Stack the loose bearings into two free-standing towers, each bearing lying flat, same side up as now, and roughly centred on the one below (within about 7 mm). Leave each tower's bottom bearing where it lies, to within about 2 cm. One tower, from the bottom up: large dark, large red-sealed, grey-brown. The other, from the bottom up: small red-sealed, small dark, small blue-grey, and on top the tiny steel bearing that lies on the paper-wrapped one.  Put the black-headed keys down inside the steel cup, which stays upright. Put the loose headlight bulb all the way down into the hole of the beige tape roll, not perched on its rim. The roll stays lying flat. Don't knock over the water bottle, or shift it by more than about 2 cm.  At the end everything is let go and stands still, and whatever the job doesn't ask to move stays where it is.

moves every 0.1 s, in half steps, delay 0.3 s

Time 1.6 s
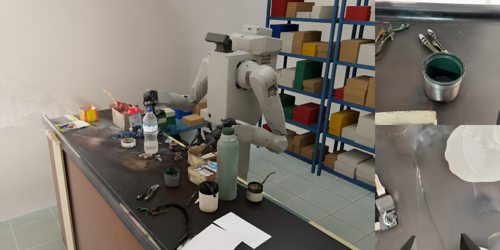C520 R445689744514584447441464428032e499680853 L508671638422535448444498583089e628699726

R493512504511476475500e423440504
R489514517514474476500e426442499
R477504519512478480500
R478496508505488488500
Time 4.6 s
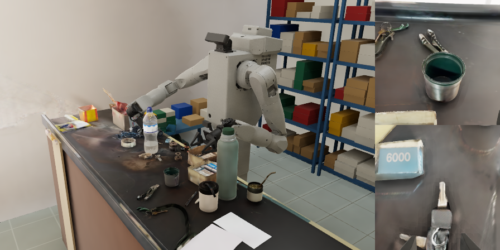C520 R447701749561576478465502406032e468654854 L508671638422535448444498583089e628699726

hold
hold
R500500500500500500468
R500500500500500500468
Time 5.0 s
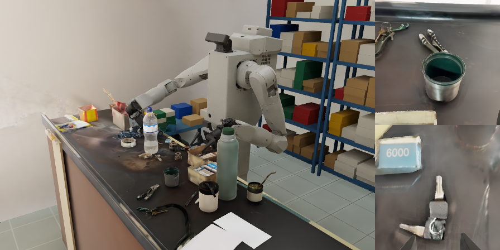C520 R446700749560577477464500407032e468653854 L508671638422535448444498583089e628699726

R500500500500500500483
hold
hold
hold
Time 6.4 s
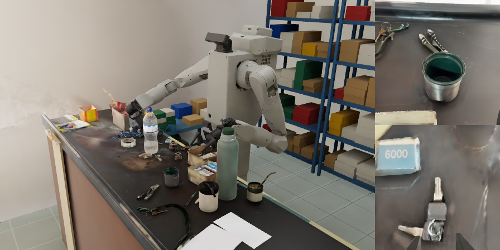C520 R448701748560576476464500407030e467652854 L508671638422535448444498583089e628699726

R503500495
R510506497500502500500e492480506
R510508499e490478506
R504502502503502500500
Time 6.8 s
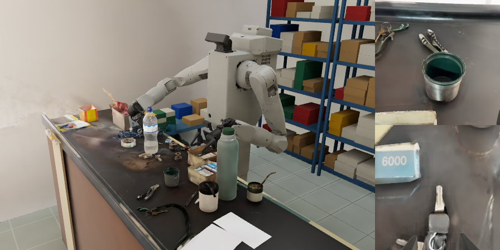C520 R449702747560576476463500407031e466650855 L508671638422535448444498583089e628699726

R496498495
R502504496
R506508498e495490504
R507512499e495488504
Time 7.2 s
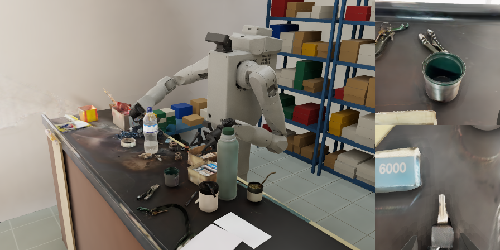C520 R451704747560576476462501407031e465648856 L508671638422535448444498583089e628699726

R504508499
R496504498
R499508498
R502510499
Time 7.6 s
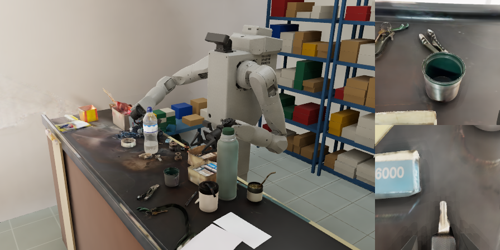C520 R454707747561576477463502407031e465648856 L508671638422535448444498583089e628699726

R500512500
R498514501
R498514501e496492501
R501516502e496492501
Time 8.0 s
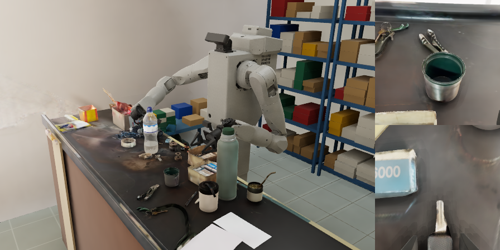C520 R453707746560577476462501407031e465647856 L508671638422535448444498583089e628699726

R500500500
R500500500
hold
R501504502
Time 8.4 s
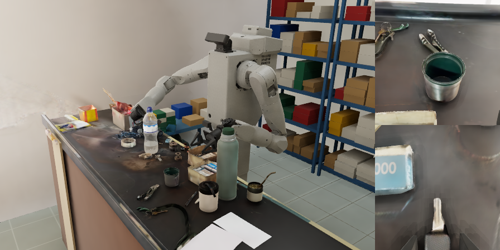C520 R453708746560576476462500407031e464647855 L508671638422535448444498583089e628699726

R501504502500500500469
R501504502500500500469
R500504497500500500480
R499502498500500500481
R502502499500500500481
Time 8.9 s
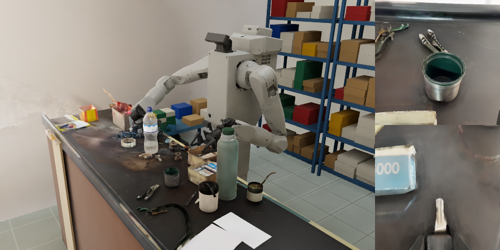C520 R453708746560576477463501407021e464646856 L508671638422535448444498583089e628699726

R502504499
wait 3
R494482499
R488462502500502503490
R506450498499502514490
R528444493500500521490
R546450490499498527490
R555462488499498527490
R559468487499498527490
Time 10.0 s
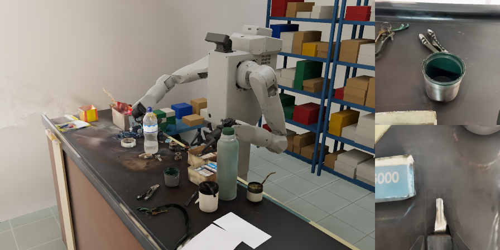C520 R455702745554581476461498408021e464644858 L508671638422535448444498583089e628699726

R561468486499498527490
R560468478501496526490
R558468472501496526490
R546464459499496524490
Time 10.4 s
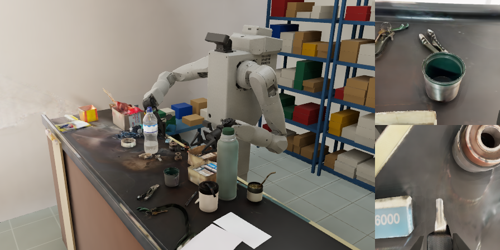C520 R466695741536590474463488408021e464640860 L508671638422535448444498583089e628699726

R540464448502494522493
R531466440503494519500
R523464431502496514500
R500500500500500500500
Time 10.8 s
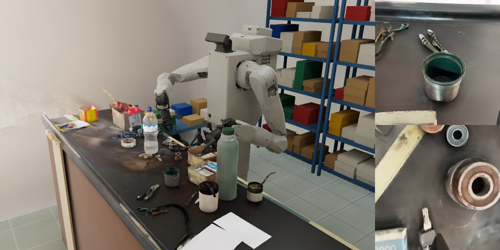C520 R475691735520595477467484407000e462644855 L508671638422535448444498583089e628699726

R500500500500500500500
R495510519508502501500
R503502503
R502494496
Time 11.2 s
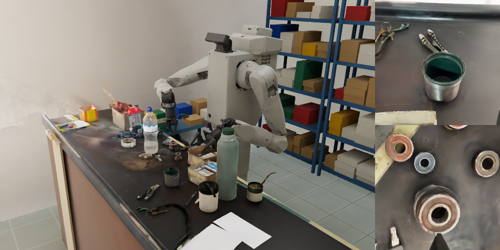C520 R477688728515596477470482406000e459649845 L508671638422535448444498583089e628699726

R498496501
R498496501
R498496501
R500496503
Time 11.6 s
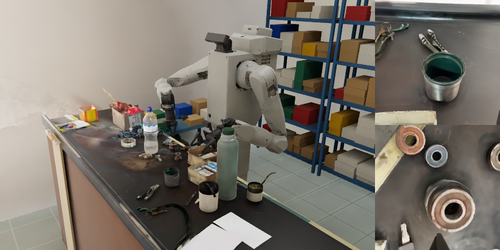C520 R478689728515597479470484406000e459649846 L508671638422535448444498583089e628699726

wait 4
R492500515499500490532
R482500528500500482532
R469512541499498477525
R467528548500496472506
R469536547500494469500
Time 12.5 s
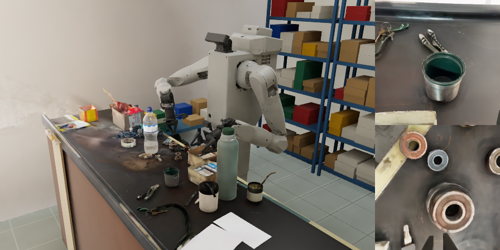C520 R477687730521595478469485406026e460647849 L508671638422535448444498583089e628699726

R465540542500494469500
R463536531500496472500
R463528521502498477500
R469522513503498482500
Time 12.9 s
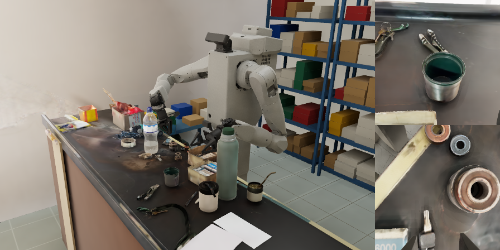C520 R471692738542588478471490405031e462643856 L508671638422535448444498583089e628699726

R485512504501498489500
R490510501501498492500
R488508502502496490500
R484510500502498490500
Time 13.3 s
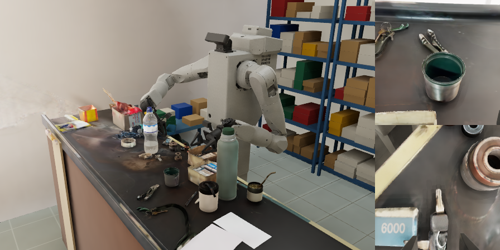C520 R464696741553582479470495405031e463644856 L508671638422535448444498583089e628699726

R483508498501500492500e491496489
R486506499501498494500e489492491
R482504500501498494500
R483504498501498494500
